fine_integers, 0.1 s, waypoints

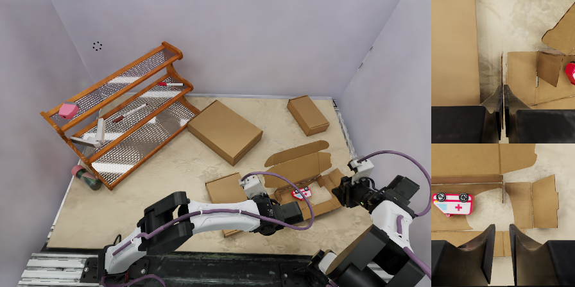R 259 -411 90, 76 29 -58, 35 -94 -1, 21. L 207 -165 35, 68 -4 -74, 35 -86 37, 1. Camera -89 -3 856, 56 1 -83, 3 -100 0
25919,-41147,8957,-26055,-4615,-13461,2051,20709,-16527,3532,26407,6934,10121,94

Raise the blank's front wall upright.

22339,-40387,9428,-25589,-4844,-13884,2027,20668,-16489,3575,26507,6891,10162,0
